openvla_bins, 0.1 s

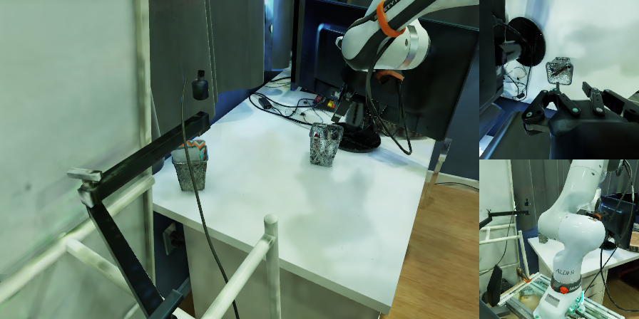R 275 -132 1019, -19 65 73, -33 66 -67, 60. Camera 671, -1 -82 -57

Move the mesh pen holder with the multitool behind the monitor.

128 128 129 128 128 128 254
